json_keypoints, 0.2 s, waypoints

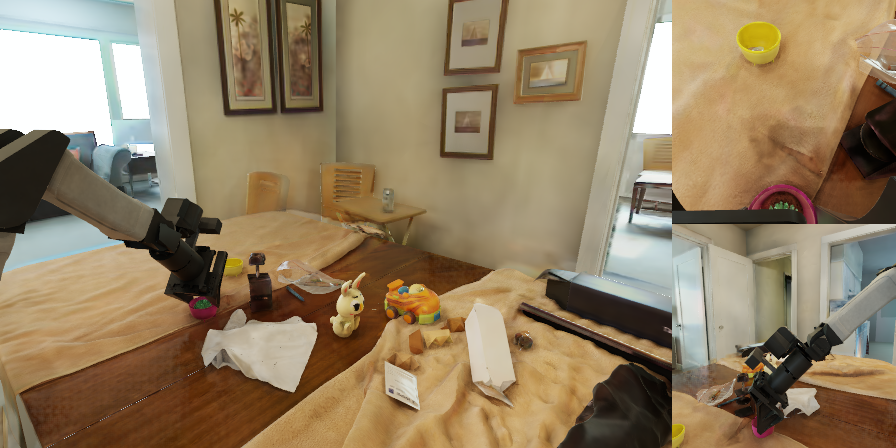R 401 286 37, 55 45 -70, 64 -77 0, 56. Camera 126 -466 437, 63 72 -29, 76 -65 0
{"arm": {"points": [334.8, 231.4, 121.1, 376.2, 314.9, 36.6, 424.8, 256.6, 36.8]}}

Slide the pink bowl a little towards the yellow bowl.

{"arm": {"points": [340.3, 241.6, 134.7, 394.7, 308.1, 49.0, 417.2, 280.8, 49.5]}}
